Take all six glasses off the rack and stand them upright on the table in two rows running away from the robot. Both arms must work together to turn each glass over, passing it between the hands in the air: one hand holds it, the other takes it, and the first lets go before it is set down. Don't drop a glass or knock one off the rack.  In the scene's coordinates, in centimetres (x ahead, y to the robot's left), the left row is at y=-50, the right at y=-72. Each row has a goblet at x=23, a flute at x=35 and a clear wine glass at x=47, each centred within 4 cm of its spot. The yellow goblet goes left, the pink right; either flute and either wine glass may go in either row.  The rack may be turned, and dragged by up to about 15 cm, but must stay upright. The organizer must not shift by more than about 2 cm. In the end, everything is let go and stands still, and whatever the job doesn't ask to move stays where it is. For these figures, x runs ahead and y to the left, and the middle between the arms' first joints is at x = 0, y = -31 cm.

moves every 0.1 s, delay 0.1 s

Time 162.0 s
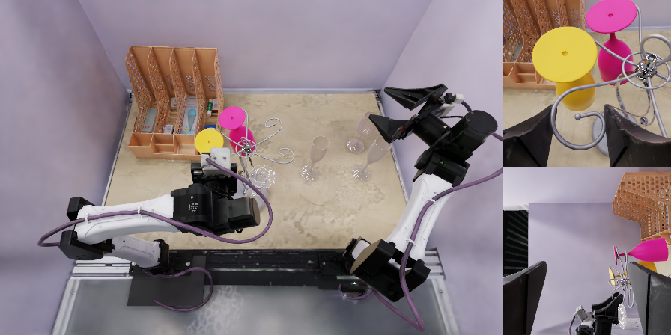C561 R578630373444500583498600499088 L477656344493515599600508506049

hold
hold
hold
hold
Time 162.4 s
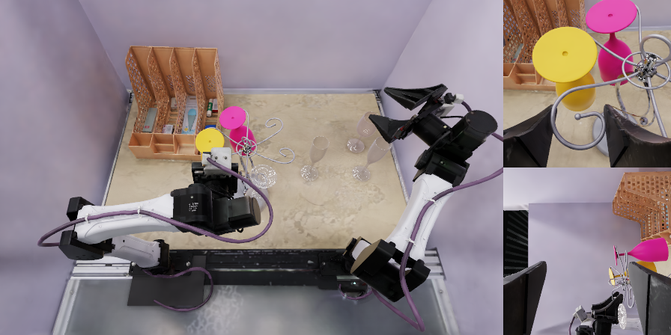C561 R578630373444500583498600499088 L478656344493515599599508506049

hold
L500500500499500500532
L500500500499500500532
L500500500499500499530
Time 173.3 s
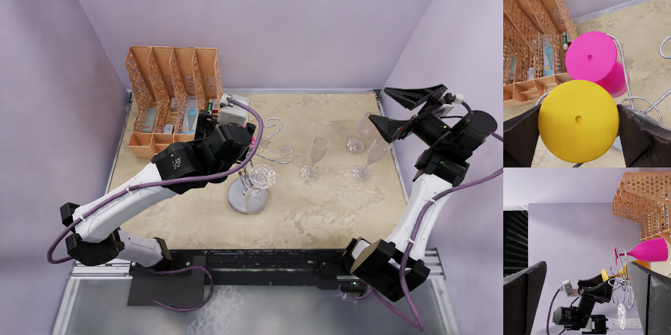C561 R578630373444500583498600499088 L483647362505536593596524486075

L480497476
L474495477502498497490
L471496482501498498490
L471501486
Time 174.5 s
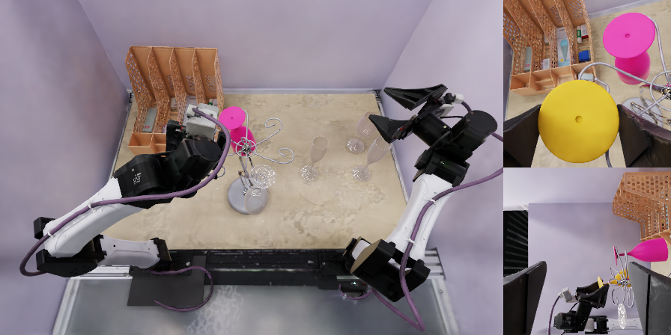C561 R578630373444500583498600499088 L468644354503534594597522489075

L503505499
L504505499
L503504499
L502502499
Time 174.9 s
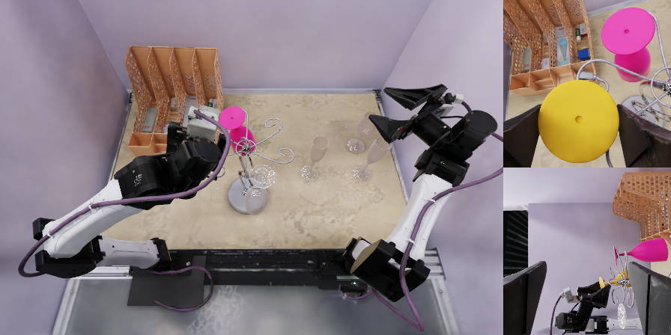C561 R578630373444500583498600499088 L468646354504535594597522487075

hold
hold
hold
hold
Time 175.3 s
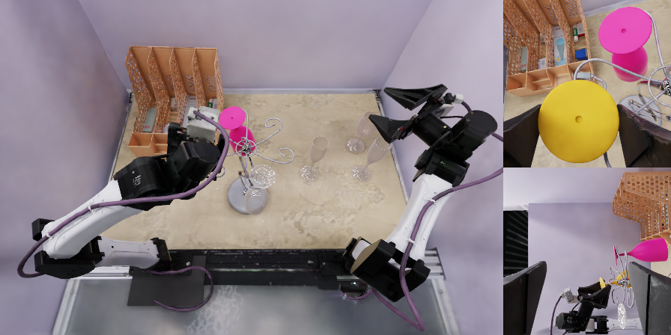C561 R578630373444500583498600499088 L469646354505535593597521487075

hold
L494500500
L489499499
L477492499503500500490
L468484498505501500490
L463466501512503499490
L463450505518504498490
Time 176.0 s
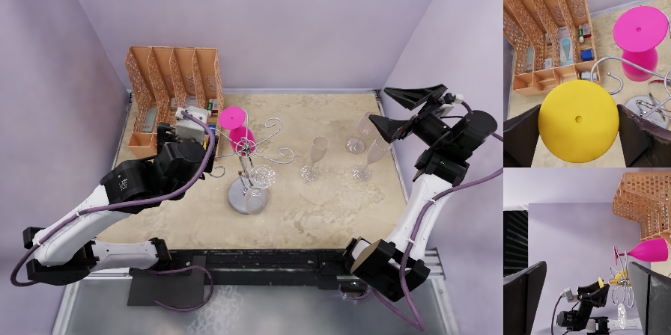C561 R578630373444500583498600499088 L461644353505533594597521488075

R499497500 L477433516524506498490
R499495500 L490423526527508499490
R495489502500499500500 L511425538521510491490
R492483503500497500500 L525429546513512482490
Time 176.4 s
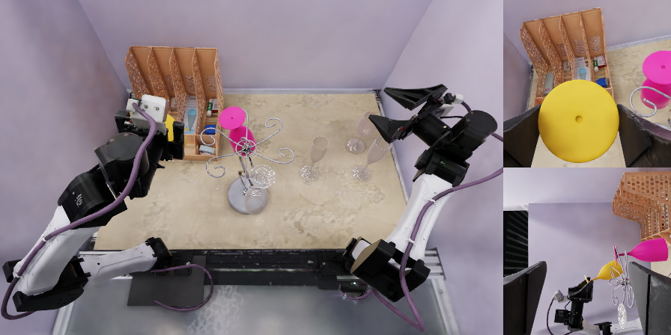C561 R578630373444500583498600498088 L448627356505512599598518493075

R484476508501495499500 L536439546503514471490
R477472512501493499500 L541454543496516463490
R467473518500492499500 L543472537489517457490
R462475521499492500500 L541487532484518455490
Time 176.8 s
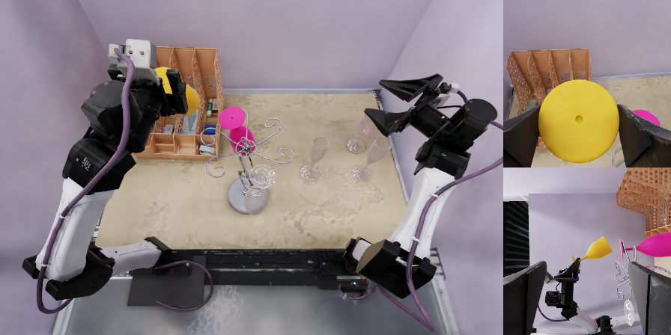C561 R572624375437500578499600499088 L454610374511505599599497489075

R455477525499492500500 L539491526482517453490
R452479527499492500500 L539494525482517452490
R450481528500492500500 L540498526481516451490
R449482529500493499500 L539501527481515451490
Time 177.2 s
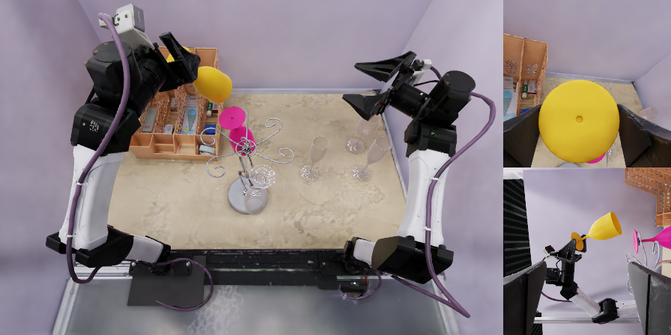C561 R556617380426501568499600498088 L462608386524512596588455483075

R450485526500494499500 L538499527482514450490
R451485524501495499500 L537494527485513449490
R459489518501497499500 L535490526487512449490
R465491515502499500500 L533492528488512450490
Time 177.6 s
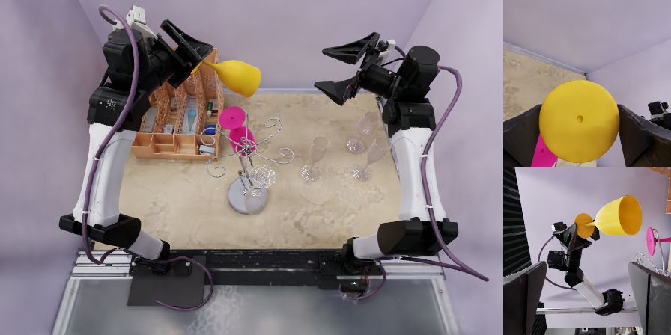C561 R536614387418502557500600496088 L471613396540516590555417491075

R475492512502501500500 L529491525490511455490
R480492509502501500500 L524490521492509459490
R486490508503502500500 L518485513495507467490
R489491506503502500500 L512481507498506474490
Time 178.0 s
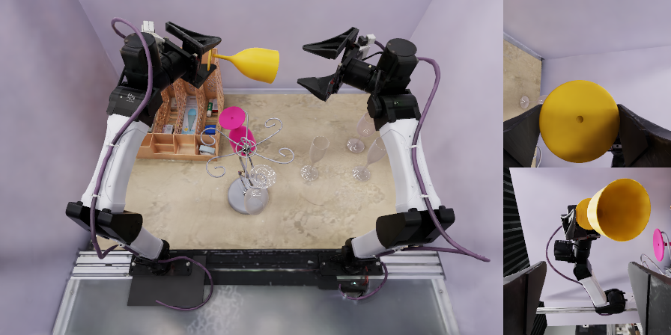C561 R529614389417503555500600495088 L477617403549513586524403501075

R492492505503502500500 L508480504501505480490
R493492504 L505484503501504485490
R495492504 L504489502501503489490
R496492504 L503489500501503492490
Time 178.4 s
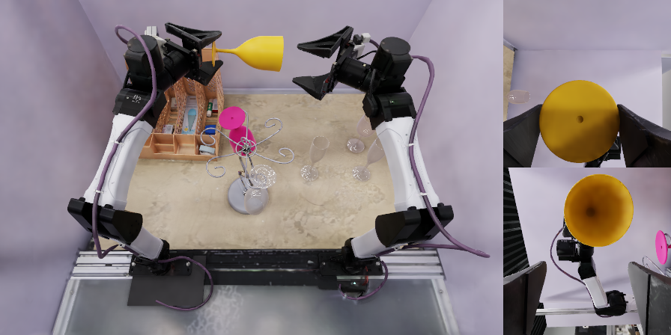C561 R526614389417503555500600495088 L479615404553506585506400503075

R498492504 L503490500502502495490
R498492504 L502491499502502496490
R499492503 L502492500502502497490
R499492503 L502493500502502497490
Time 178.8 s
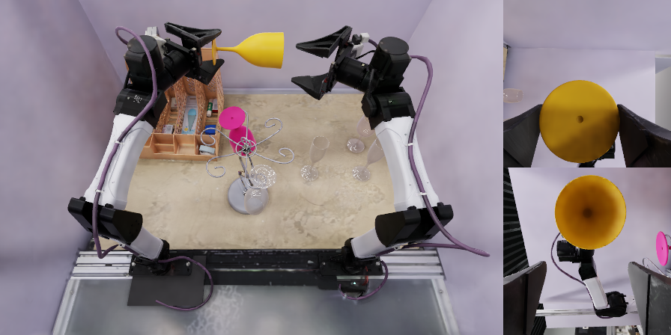C561 R526614390417503555500600495088 L479614404553504585503400503075

R499493502 L501496500
R499496501
hold
L500503502
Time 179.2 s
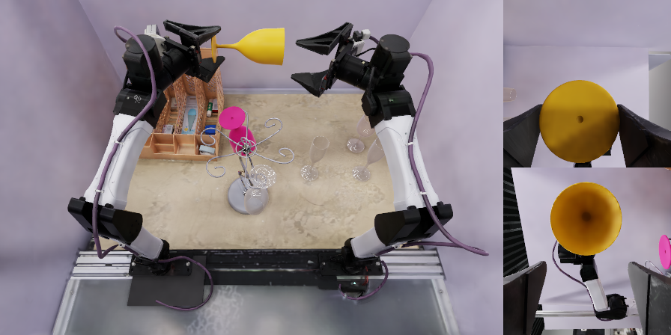C561 R525612390417501556500600498088 L479611404555500584500400500075

L500503502
L500503502
L500503502
L500502501
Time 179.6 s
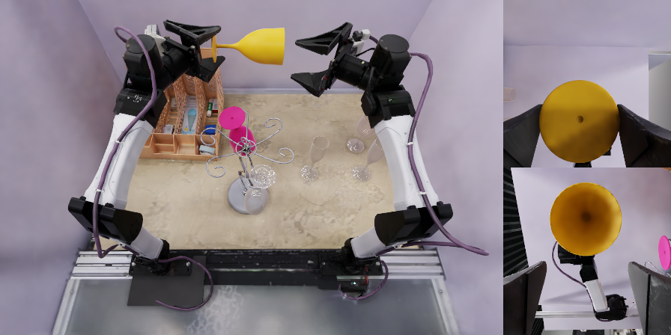C561 R525612390418501557500600498088 L479612404555501584500400501075

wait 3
R498500500
R495500499
R487500499
R481500500
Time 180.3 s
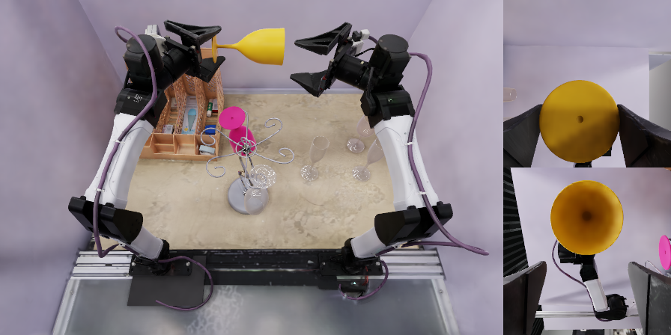C561 R524612390417501556500600498088 L479612405555501584500400501075

R473500506
R469500512500502500500
R471499519500503500500
R476500522500504500500
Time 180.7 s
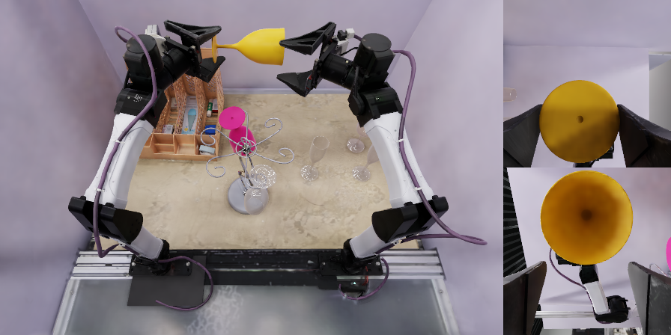C561 R515612391416501554500600498088 L479612405555501584500400501075

R483500522500504500500
R491500516500504499500
R495500513
R497499511
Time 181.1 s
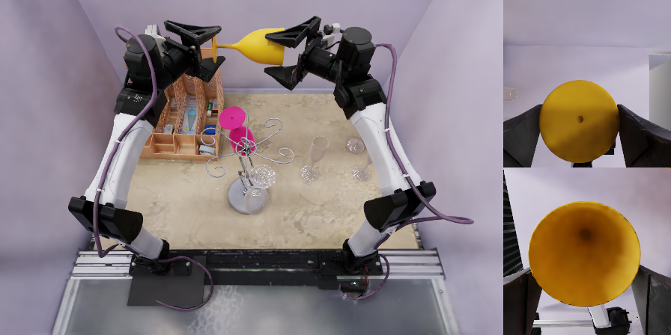C561 R509612397417502556501600498088 L479612405555501584500400501075

R497499511
R496502510
R497503509
R497503509
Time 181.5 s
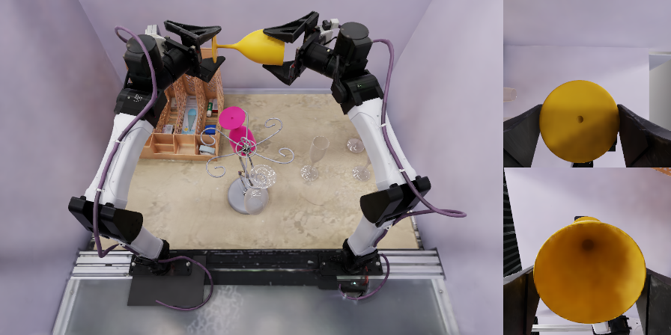C561 R508612400418501557501600499088 L479612405555501584500400501075

R499501506
R499501505
R500502504
R500501504
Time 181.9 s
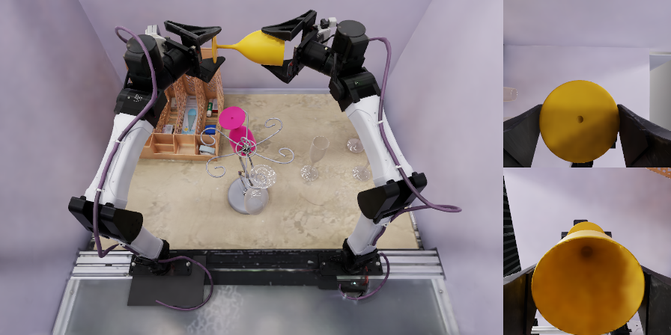C561 R507612402418502557501600498088 L479612405555501584501400501075

R500501503
R500501502499500500460
R501501501499500500460
R501500500499500500460
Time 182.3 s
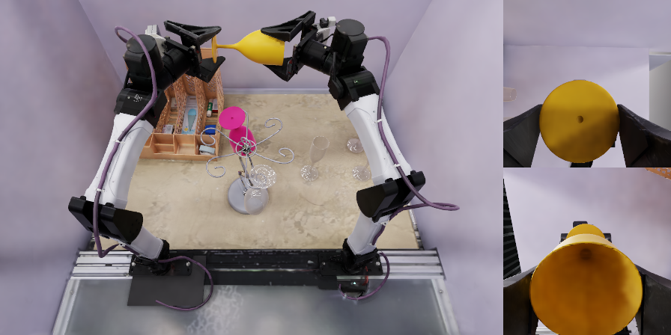C561 R507612403418502557501600498080 L479612405555501584500400501075

R501500500499500500460
R501500500499500500460
hold
hold
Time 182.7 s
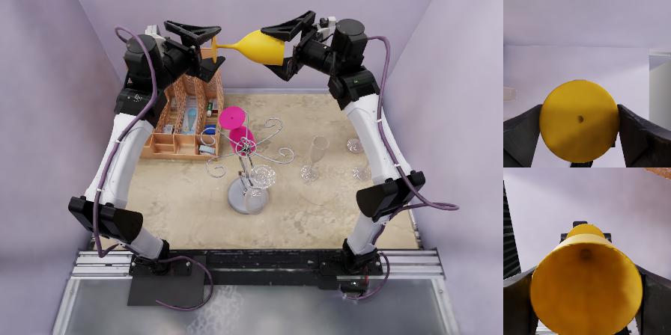C561 R507612403418502557501600498080 L479612405555501584500400501075

hold
hold
L500500499500500501514
L500500499500500501514
L500500499500500501514
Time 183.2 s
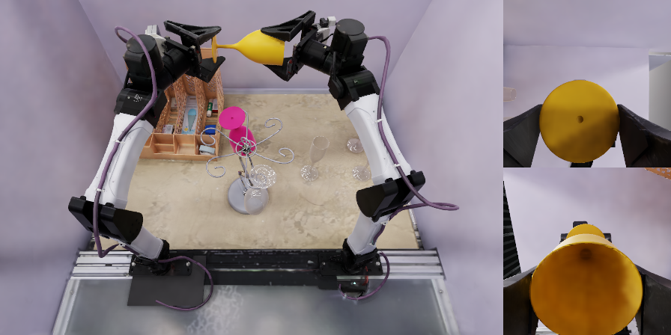C561 R507612403418502557501600498080 L479612405555501584501400501081

hold
R500498500
R500497500 L500498499
R500497500 L500497499
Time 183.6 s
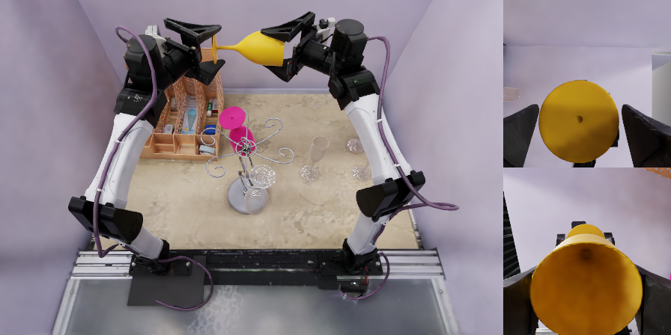C561 R507613403418503557502600497080 L479613405555502584502400502088

R507497499 L498497500
R515498499 L495497500
R527498499 L489498500501500500500
R538499498 L484499500501501502500
R554502492499497501490 L484503498503502506500
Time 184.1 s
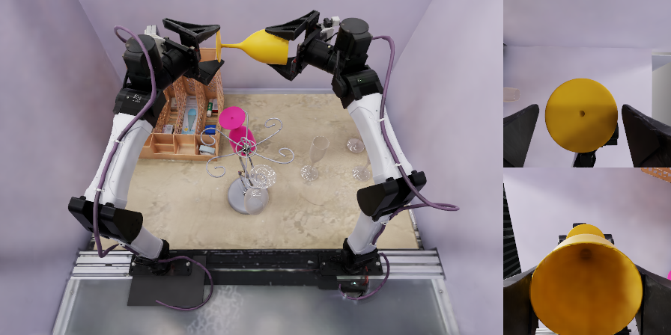C561 R511613405419503558502600497080 L478613405554502584502400502088

R565503485498494501490 L489506495504504511500
R572508474495489502490 L497509491506506516500
R573515466492485503490 L501511489507508520500
R566528453490483503490 L504512487510509523500
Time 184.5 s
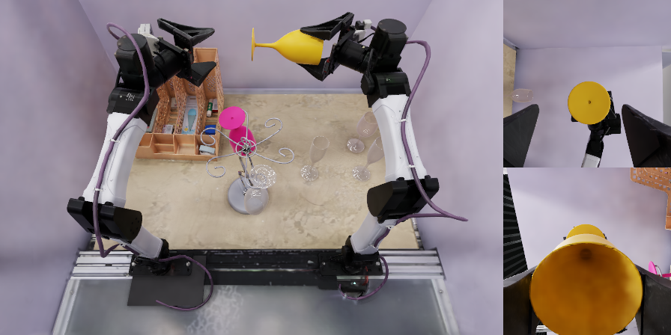C561 R537616406419505558500600491080 L475616404557507582514401499088

R560536445489483503490 L506515488511510525500
R545531443494485499490 L508521490511511526500
R531521444501486495490 L510523490511512527500
R518514448505488492490 L512523490512513527500
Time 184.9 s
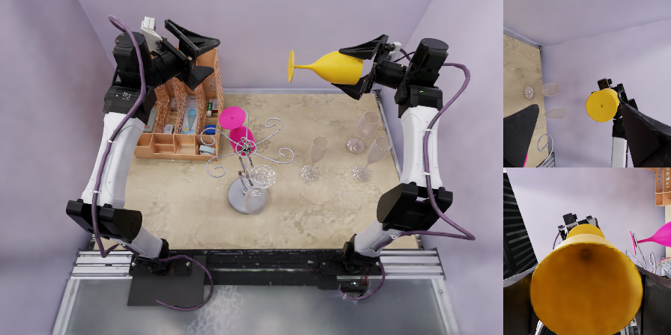C561 R557625396415509552500599483080 L475619401561512578535407486088

R513512452506490490490 L514524489512514527500
R511510454507493488490 L514525488512515527500
R512514457507495487490 L516524486513516527500
R511527460504496484490 L515523486513517526500
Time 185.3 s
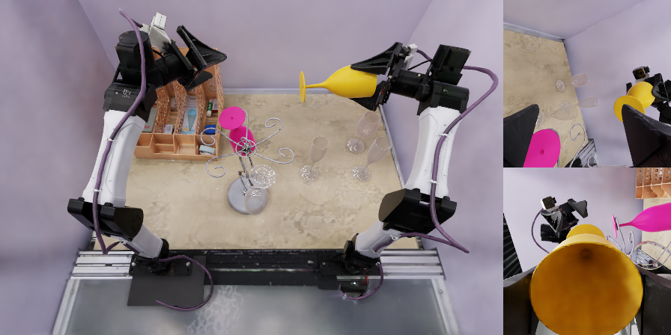C561 R562625385415516550515599495080 L478624398566519572554421471088

R510536461502497480490 L515523486513518525500
R507547460502497472490 L514523486514518524500
R505555457502497465490 L514523486514519524500
R502563457502496459490 L514522485514519523500
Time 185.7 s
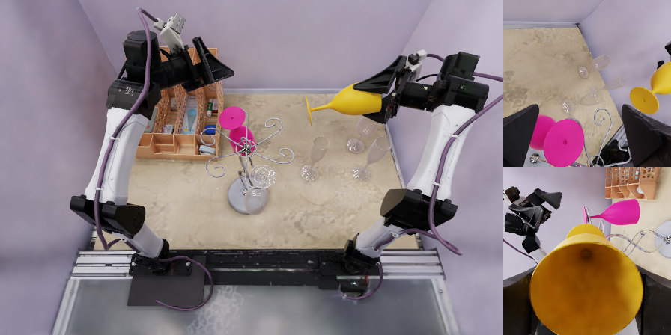C561 R565633378419530551534594499080 L480629395571525566564437455088

R500567455502494456490 L514520485515520523500
R498570460503493455490 L513520484515520522500
R499572468503492454490 L513520484515521521500
R501574481505492455490 L513520484515521520500
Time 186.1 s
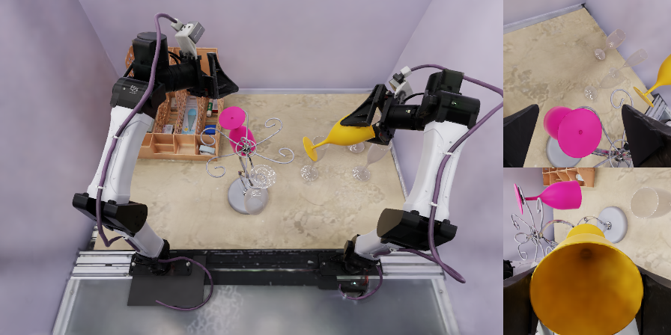C561 R563650366434558549568573505080 L483633391575532558566459437088

R503573490507492455490 L513519484515521519500
R500572497510491456490 L513518485514520517500
R497571501512490457490 L512517485513519515500
R492570502514488461490 L510514488511517512500
